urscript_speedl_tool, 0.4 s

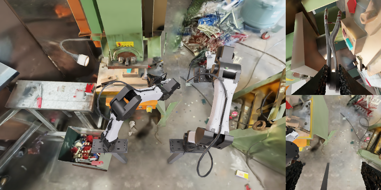R 297 663 466, 3 86 52, 100 -2 -1, 94. L 19 828 585, -52 17 84, -22 92 -32, 20. Camera 984, -2 88 48, 100 2 0

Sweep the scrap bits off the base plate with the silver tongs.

speedl(in_tool([0.000, 0.000, 0.000, 0.00, 0.00, 0.00]), a=5) # right
rq_move(0) # right
speedl(in_tool([-0.001, -0.001, -0.003, 0.01, 0.00, 0.00]), a=5) # left
rq_move(255) # left
